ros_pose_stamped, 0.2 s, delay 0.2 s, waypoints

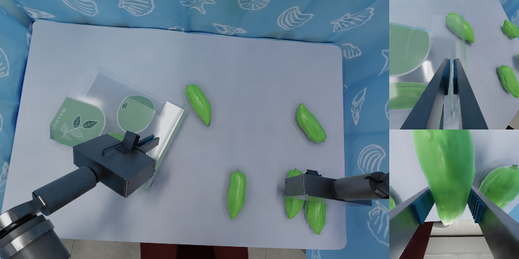R 273 -290 46, -23 5 -97, -22 -98 0, 46. L 439 98 104, 37 -51 -78, -47 -83 32, 5. Camera 402 12 637, 12 -4 -99, -5 -100 4
right_pose: {position: {x: 0.2730, y: -0.2899, z: 0.0464}, orientation: {x: -0.987, y: 0.109, z: 0.120, w: 0.012}}
right_gripper: {position: 0.0457}
left_pose: {position: {x: 0.4394, y: 0.0984, z: 0.1035}, orientation: {x: 0.923, y: -0.192, z: 0.249, w: 0.224}}
left_gripper: {position: 0.0054}

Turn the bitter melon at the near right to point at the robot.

right_pose: {position: {x: 0.2730, y: -0.2899, z: 0.0264}, orientation: {x: -0.987, y: 0.106, z: 0.118, w: 0.013}}
right_gripper: {position: 0.0651}
left_pose: {position: {x: 0.4396, y: 0.0979, z: 0.1042}, orientation: {x: 0.923, y: -0.194, z: 0.248, w: 0.222}}
left_gripper: {position: 0.0000}
